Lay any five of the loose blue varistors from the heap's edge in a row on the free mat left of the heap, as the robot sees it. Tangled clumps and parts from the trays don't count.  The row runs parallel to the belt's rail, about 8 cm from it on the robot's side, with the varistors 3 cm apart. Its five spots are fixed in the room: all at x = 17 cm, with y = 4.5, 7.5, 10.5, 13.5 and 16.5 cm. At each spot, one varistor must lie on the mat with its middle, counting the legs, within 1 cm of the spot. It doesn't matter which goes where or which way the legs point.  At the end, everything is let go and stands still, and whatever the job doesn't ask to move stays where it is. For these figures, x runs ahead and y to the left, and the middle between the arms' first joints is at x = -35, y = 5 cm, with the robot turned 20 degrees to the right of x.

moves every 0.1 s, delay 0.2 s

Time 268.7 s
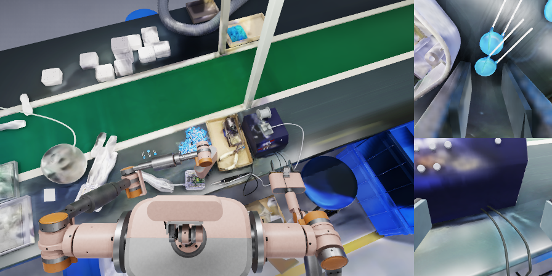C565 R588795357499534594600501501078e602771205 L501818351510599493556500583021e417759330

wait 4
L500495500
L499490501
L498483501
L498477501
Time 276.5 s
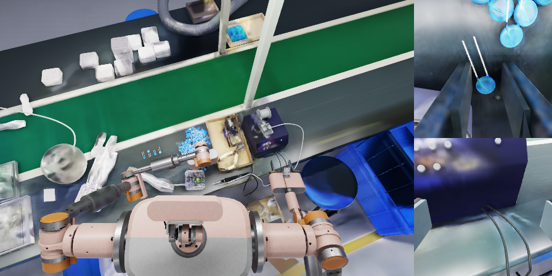C565 R588795357499534594600501501078e602771205 L496818356505600501596495528012e417762327

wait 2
L500495500500500500505
L500490500
L499482500
L499477500
L499476500
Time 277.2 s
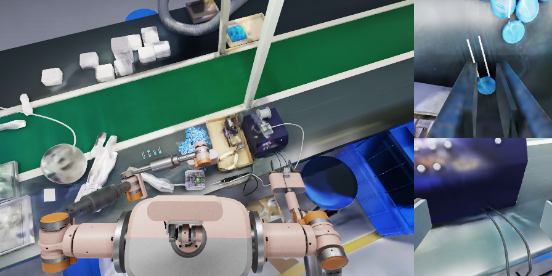C565 R588795357499534594600501501078e602771205 L495815356505600501596495528012e417761328

L499478500
L500487501
L500496501
hold
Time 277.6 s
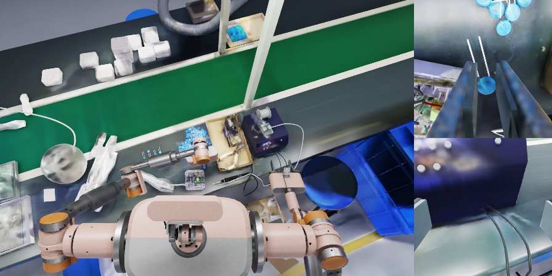C565 R588795357499534594600501501078e602771205 L495807356505600501596495528012e416758330

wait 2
L487499506500501500500
L474498513500502500500
L457498522500503500500
L445498528500504500500e460511500
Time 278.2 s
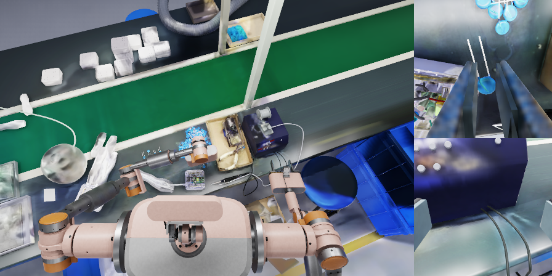C565 R588795357499534594600501501078e602771205 L491806358506600501596494526012e412758331

L439499531501503500500e459511498
L440500530500503499500
L439503531500504500500
L438503532500503501500
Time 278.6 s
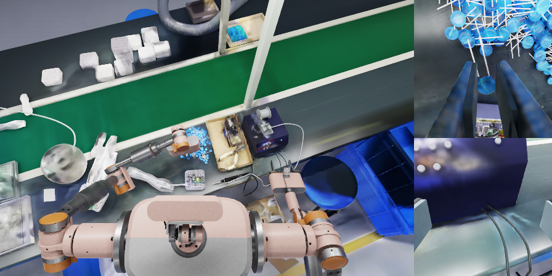C565 R588795357499534594600501501078e602771205 L467806370506600501598494518012e396760333

L448515526500503500500e467505493
L459526520500503500500e476511488
L478529510
L493526503
